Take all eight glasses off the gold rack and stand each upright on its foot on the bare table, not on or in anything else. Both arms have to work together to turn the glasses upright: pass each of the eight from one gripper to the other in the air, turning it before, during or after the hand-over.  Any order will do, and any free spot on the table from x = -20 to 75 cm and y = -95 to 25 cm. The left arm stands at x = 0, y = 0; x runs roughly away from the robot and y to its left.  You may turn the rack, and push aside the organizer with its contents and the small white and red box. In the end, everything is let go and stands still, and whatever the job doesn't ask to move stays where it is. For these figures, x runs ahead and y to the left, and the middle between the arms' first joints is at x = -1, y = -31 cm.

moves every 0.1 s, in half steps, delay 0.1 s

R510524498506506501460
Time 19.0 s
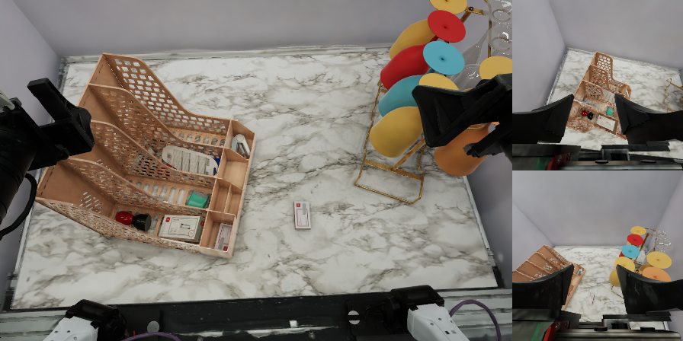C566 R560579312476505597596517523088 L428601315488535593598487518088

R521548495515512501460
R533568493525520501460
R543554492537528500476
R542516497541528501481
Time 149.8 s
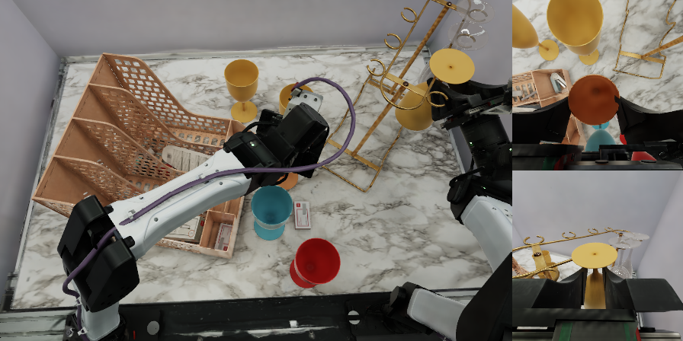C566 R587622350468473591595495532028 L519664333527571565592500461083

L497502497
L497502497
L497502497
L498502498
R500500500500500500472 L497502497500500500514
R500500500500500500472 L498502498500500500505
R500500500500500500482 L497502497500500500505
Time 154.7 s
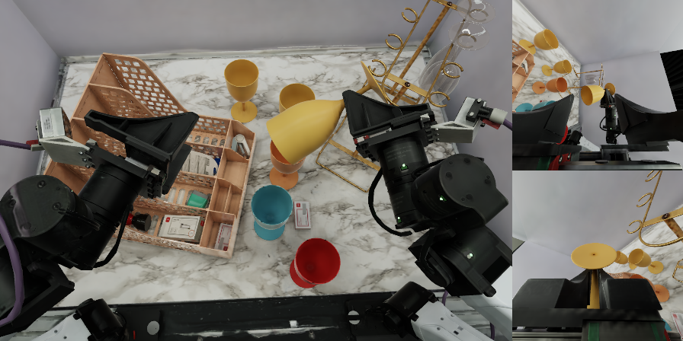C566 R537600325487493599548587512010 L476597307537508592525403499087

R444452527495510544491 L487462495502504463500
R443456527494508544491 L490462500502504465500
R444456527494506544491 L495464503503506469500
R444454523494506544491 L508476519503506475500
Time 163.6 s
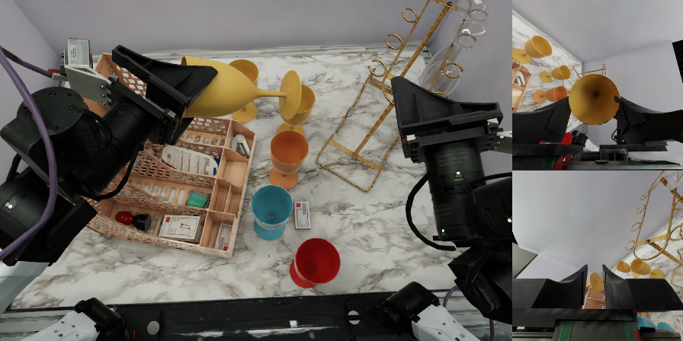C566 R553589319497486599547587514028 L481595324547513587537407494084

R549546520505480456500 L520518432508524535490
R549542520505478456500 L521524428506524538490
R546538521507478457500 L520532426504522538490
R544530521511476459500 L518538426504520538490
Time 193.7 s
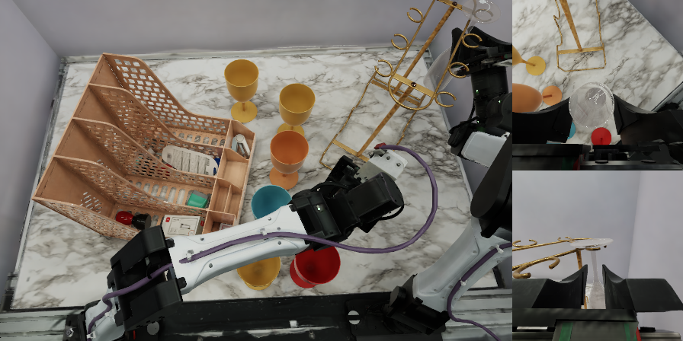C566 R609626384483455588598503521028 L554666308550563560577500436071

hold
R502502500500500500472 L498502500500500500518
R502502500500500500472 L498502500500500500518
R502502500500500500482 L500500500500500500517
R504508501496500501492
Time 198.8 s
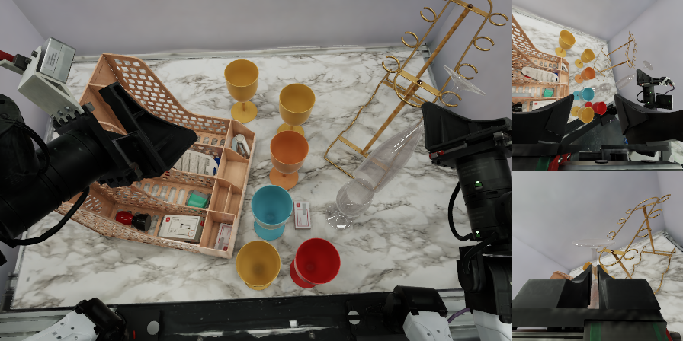C566 R567603321493488599579560512009 L472594303550538578574435483087

R455466510496524538492 L493472497499494457500
R454464516499524539492 L495472495501496457500
R455460518499524541492 L495472495501496457500
R453452517503522542492 L495474497501496457500
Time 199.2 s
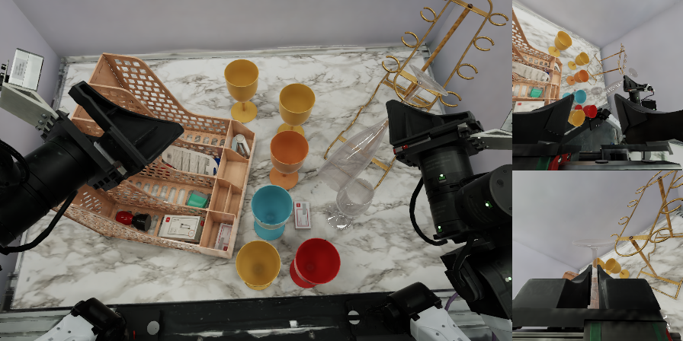C566 R553603322495496600570571506009 L469593303551530581563423490087

R451444517506522546492 L497472497501496457500
R446438516509522549492 L497472497503496456500
R444434517511520551492 L497474497503498456500
R442430517514520554492 L495474497503496456500
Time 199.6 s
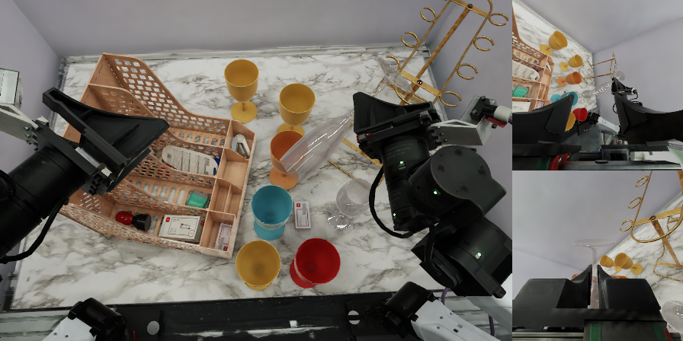C566 R541602325500501600560580499009 L466592303550522584548413494087

R442430515514520554492 L496472499505498456500
R440432515512518555492 L498474498503498456500
R439430513513518557492 L496474499505498456500
R438430516513520559492 L495470497506498456500
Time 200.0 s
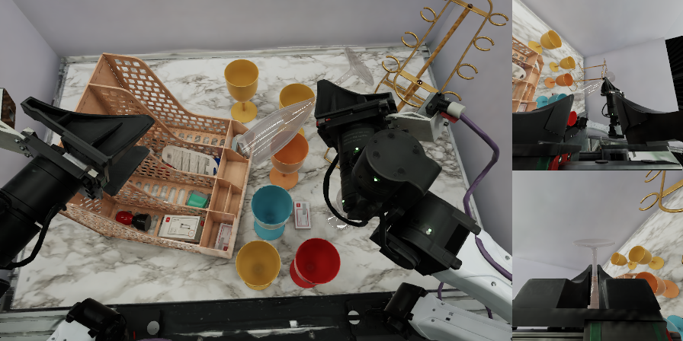C566 R527599329505502600547588495009 L464592303548513587532405497087

R439436513512520555492 L495472495507500457500
R436440514512518553492 L496470499507500457500
R438442514512518553492 L498470502507500459500
R443444513511518551492 L501470504506502462500
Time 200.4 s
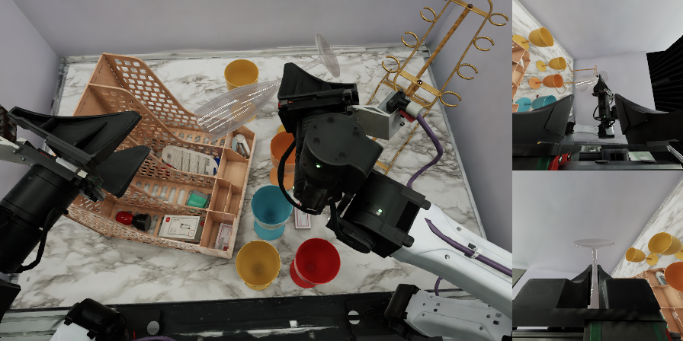C566 R515594332511502599530595495009 L462591304546504589515401497087

R451448509510516547492 L508472517508502470500
R461456507511514541492 L512470526507502476500
R470460505510512537492 L515472531508502482500
R484464500508510529492 L514480528505502487500
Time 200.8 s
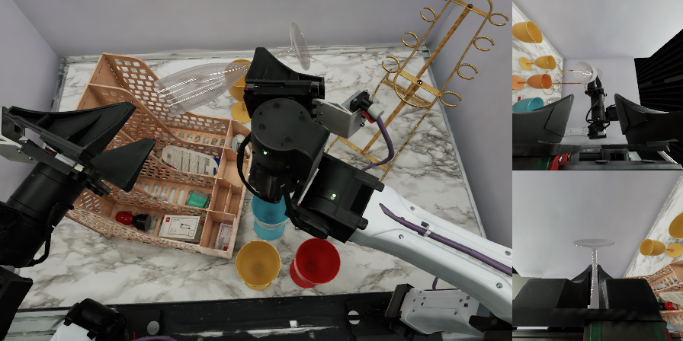C566 R505591335517502599514599496009 L463589306546497589501400496087

R493468497507506523492 L516486525504502491500
R503470493506504519492 L515486519505504495500
R507474492505504515492 L514486517505504497500
R505476493505502513492 L512486518505504497500
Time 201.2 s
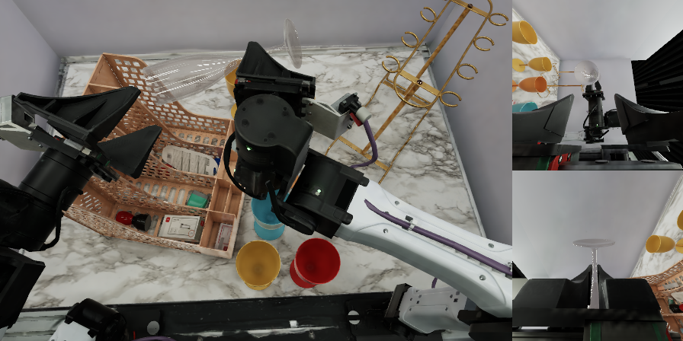C566 R503589335520501598507600497009 L465589311545496589498400496087

R505478493505502511492 L515484513505504497500
R503478493504500509492 L515480511505504497500
R501480494504500507492 L514478509507504496500
R501484496503500505492 L509476504507504496500
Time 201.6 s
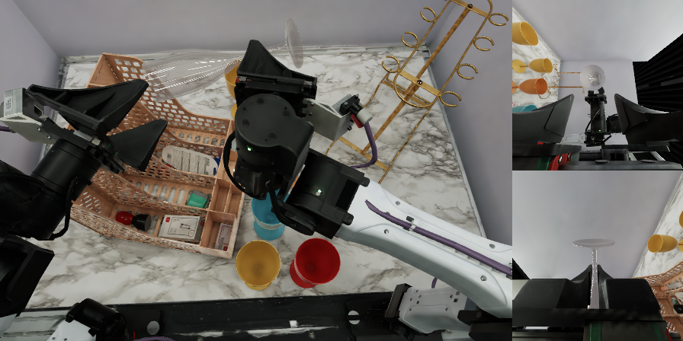C566 R503588335520501598505600498009 L466590314545497589499400498087

R503490497 L506472499509504496500
R502496500 L505470493509504496500
L504470491509504496500
L504472491507504496500
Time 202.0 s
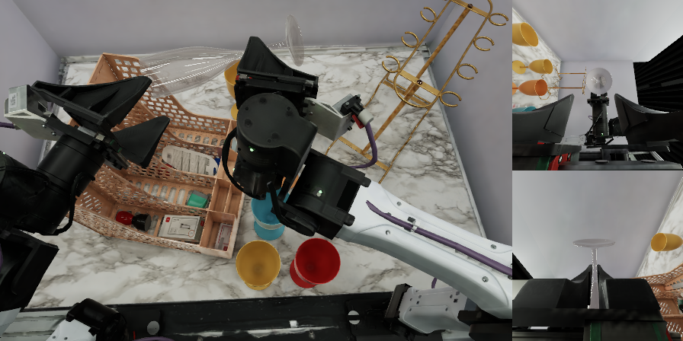C566 R503587335521500598502600499009 L466590315545497589499400498087

L504472491507504496500
L504474491507504496500
L505476493505504497500
L503484495
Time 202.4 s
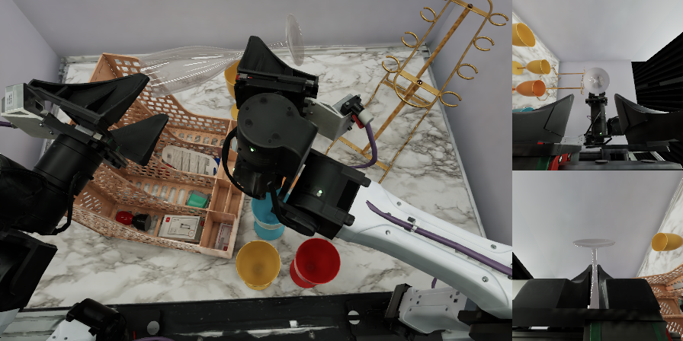C566 R503586335521500598502600499009 L466588315545495589498400496087

L503492495
L503502497
L504506499
L502506500
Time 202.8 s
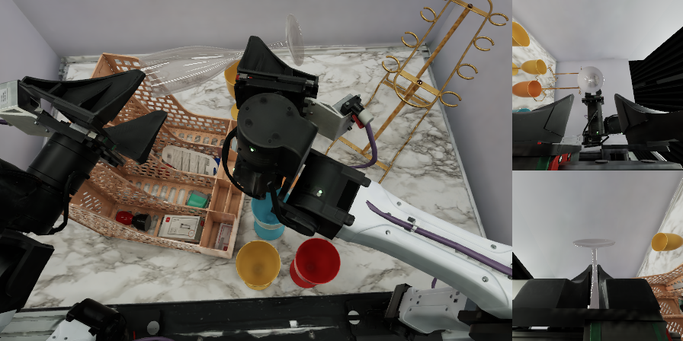C566 R503586335521500598502600499009 L466586314545493589496400494087

L502506502
L500506502
L500506502
L500506502
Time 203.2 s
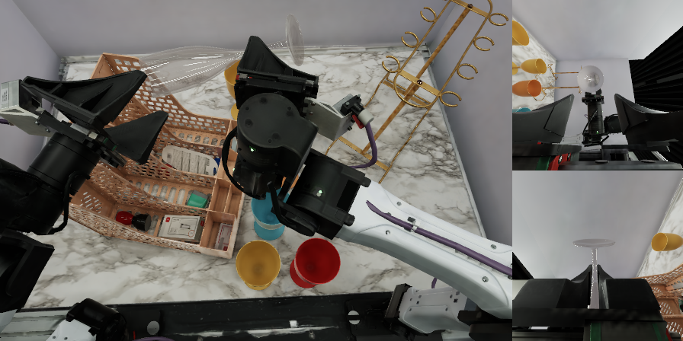C566 R503586335521500598502600499009 L467586314546493588496400494087

L500506502
L500506502
L500504502
L511508520496498501500
L518510537495498503500
L518508537495498503500
L515500540497496503500
L509490531498496500500
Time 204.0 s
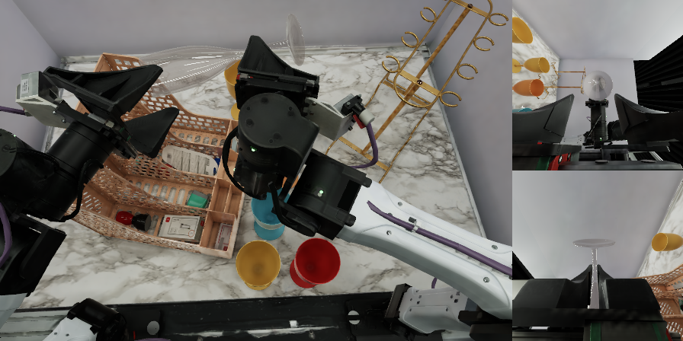C566 R503586334521500598502600499009 L470590319548499588499400499087

L508480525
L501478514504496499500
L501488514
L501490514502494500500
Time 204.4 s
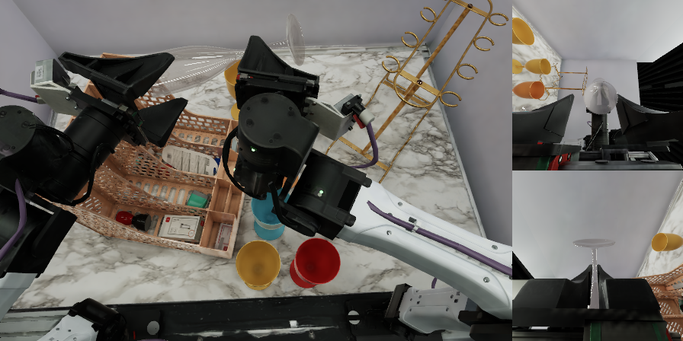C566 R503586334521500598502600499009 L472590323548501588500400502087

L504486518
L504484518502494500500
L502484518
L500486516
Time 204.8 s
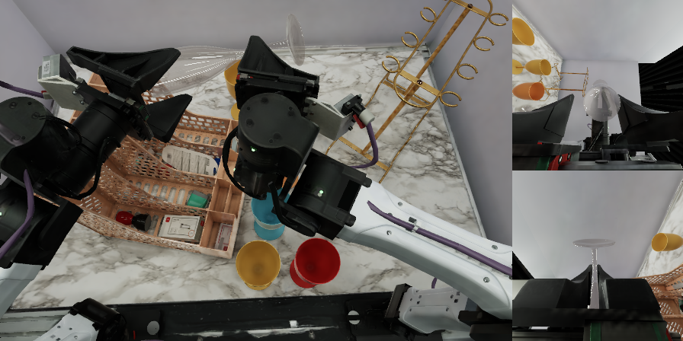C566 R503586334521500598502600499009 L474590326547502588500400503087

L498488511
L495488507
L495486503
L494484501
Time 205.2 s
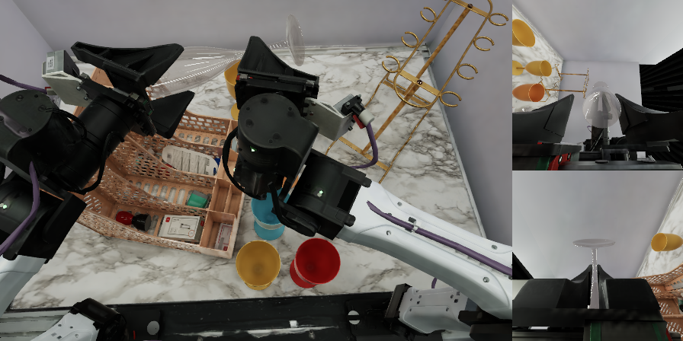C566 R503586334521500598502600499009 L475591328547503588501400503087

L494484501
L494484501
L494484501
L496486501
L498490500
L500494498
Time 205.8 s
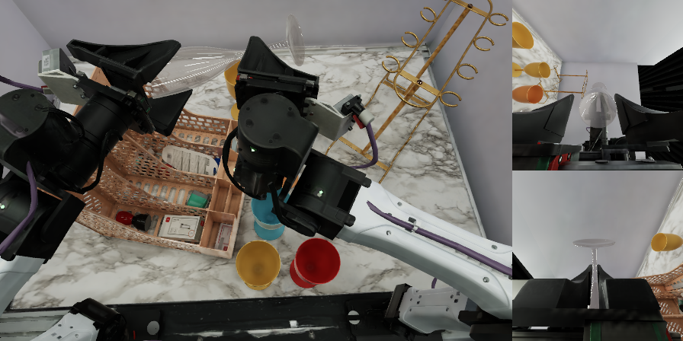C566 R503586334521500598502600499009 L474589328545502589500400502087

hold
hold
hold
hold
L500502500498502500460
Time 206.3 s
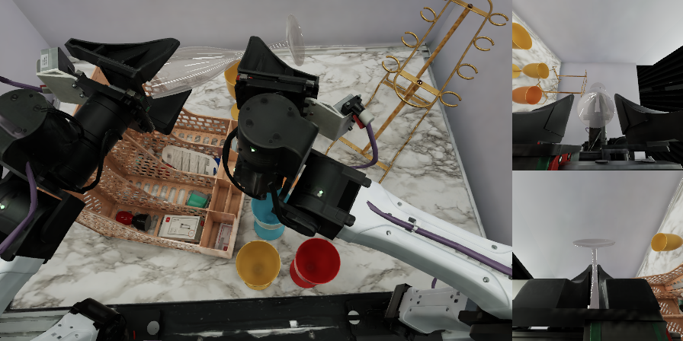C566 R503586334521500598502600499009 L474589328545501589500400501087

L500502500498502500460
L500502500498502500460
L500504500498500500460
L500504500498500500460
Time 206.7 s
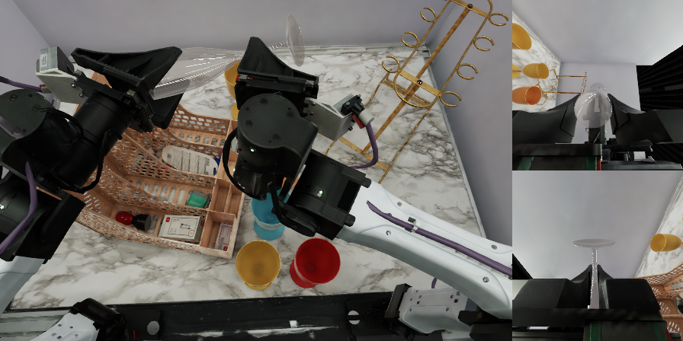C566 R503587335521500598503600499009 L474588328545501589500400501056

L500504500498502500460
R500498500500500502521
R500498500500500502521
R500498500500500502519 L503504497
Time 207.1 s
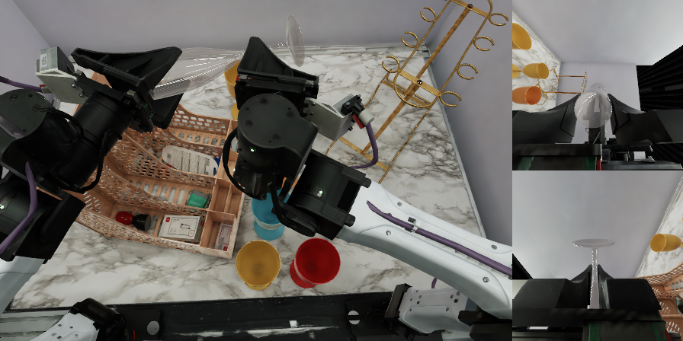C566 R503587335521500598503600499018 L474589328545501589500400501056

hold
L500496500
L500494500
L500494500
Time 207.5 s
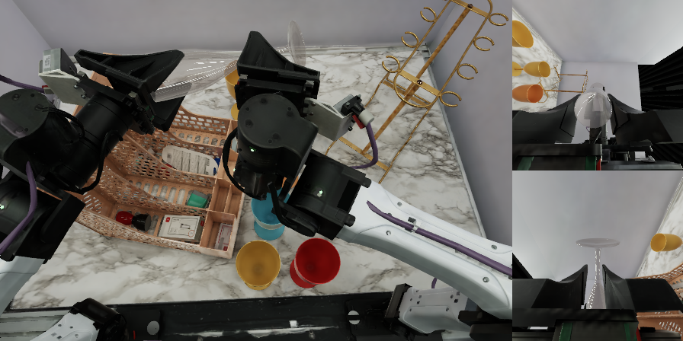C566 R503587335521500598503600499028 L474589327546502589500400503056

R494498475 L498494500
R491498449 L498496500
R488498421500500498540 L498496500
R493500405498500492540 L498496500
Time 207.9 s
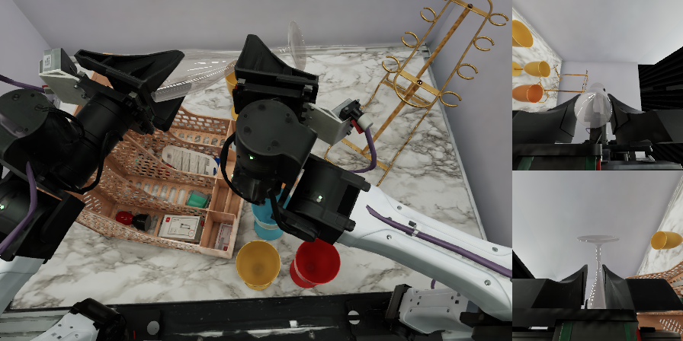C566 R502586331519500598501600499034 L474589327546502589500400503056

R504502417498502490540 L498496500
R533504446494502475522 L480498519504496509490
R557504471491500461517 L461500535506494519490
R566506485490496453507 L440504554510494528490
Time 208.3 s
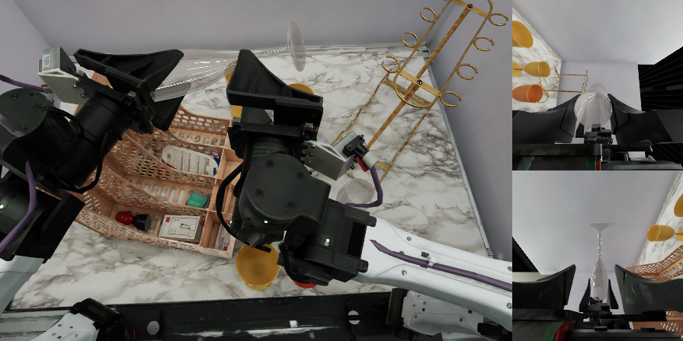C566 R502585319517500599504600500084 L473589328545502589501400502056

R565510490490494447500 L435514559510494537490
R548522495490492447500 L446522553506498538490
R533534501489490443500 L450524550507500539490
R525534503487486441500 L450522550507502541490
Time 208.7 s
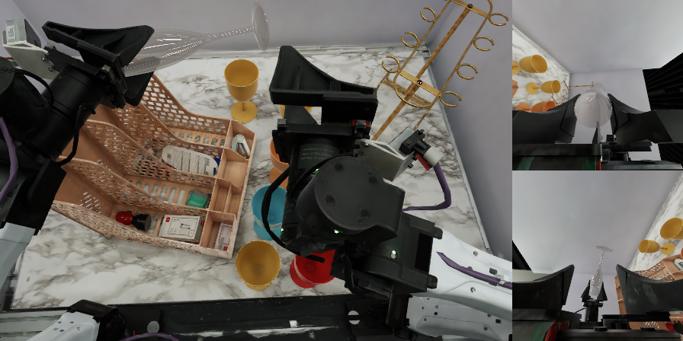C566 R515581316516500599516599498087 L462589339539503592514401497056

R523534501487486443500 L448524551505500540490
R531530499489486443500 L444526553505500542490
R534524497490484445500 L444530553503498542490
R532526497490486445500 L446530551503498542490
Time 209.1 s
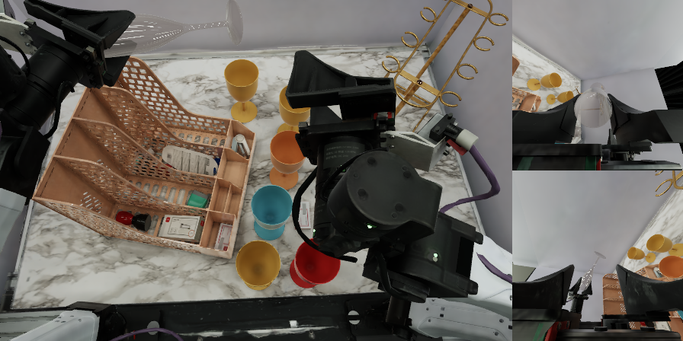C566 R521582315512500599534594495087 L452590348536506593530405494056

R532526497490484445500 L442532554501496543490
R531528499491484443500 L443534556501496543490
R529528500492484444500 L444534553501496541490
R531526499492484444500 L440538554499494541490
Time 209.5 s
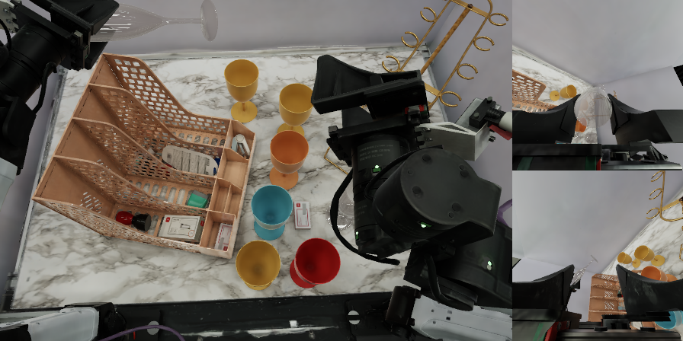C566 R529581315508501600551586495087 L443592357531509594547412493056

R528526498492484444500 L438542555497494542490
R525528501492484446500 L442540554497494540490
R529526500492484446500 L438544553495492542490
R533522499492484444500 L436548551493492543490
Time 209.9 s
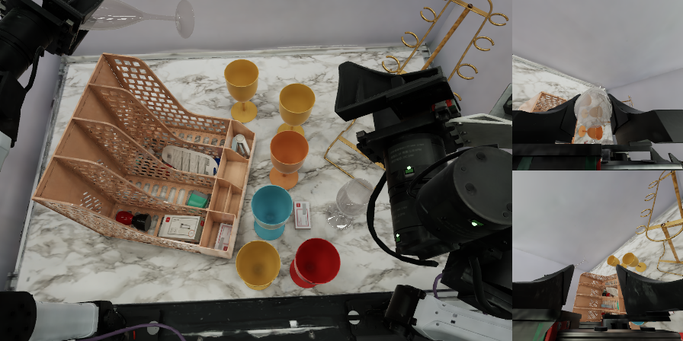C566 R537582314504501600565576497087 L433596367526513596562422494056

R528520498493484448500 L440544542493492541490
R532516497495482448500 L431548538491492541490
R538508496496480448500 L425554533487490544490
R530504497498482453500 L434548527488492539490
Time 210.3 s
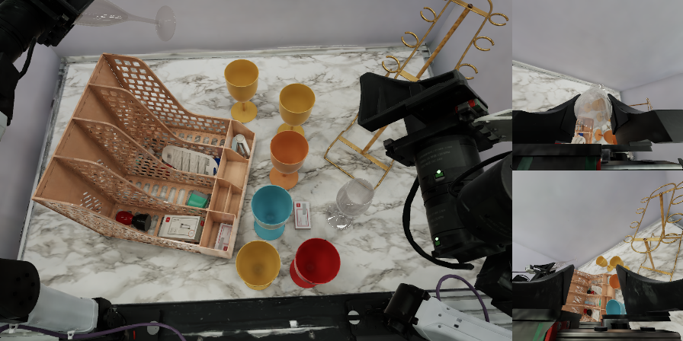C566 R545583313501503600579561498087 L425600374521518596575434497056

R532500495498480453500 L427556520485494542490
R534496495499478451500 L423562513481496545490
R528492496499480459500 L434554507484498538490
R533488493501480459500 L431558495481500541490
